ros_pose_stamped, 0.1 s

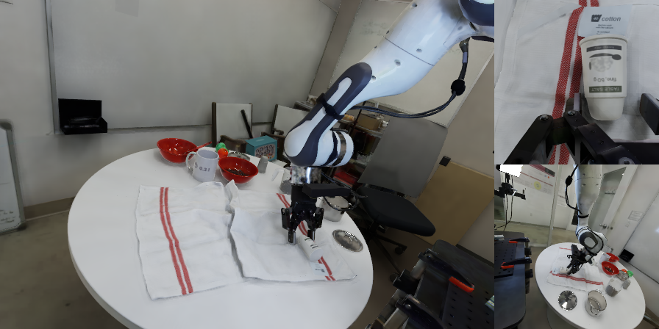R 453 -81 20, -43 18 -89, 41 91 -1, 57. Camera 256 511 473, 56 -72 -41, -69 -68 25
pose: {position: {x: 0.4529, y: -0.0811, z: 0.0204}, orientation: {x: -0.203, y: -0.950, z: -0.046, w: 0.234}}
gripper: {position: 0.0574}

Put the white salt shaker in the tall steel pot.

pose: {position: {x: 0.4314, y: -0.0794, z: 0.0344}, orientation: {x: -0.190, y: -0.974, z: -0.023, w: 0.120}}
gripper: {position: 0.0577}
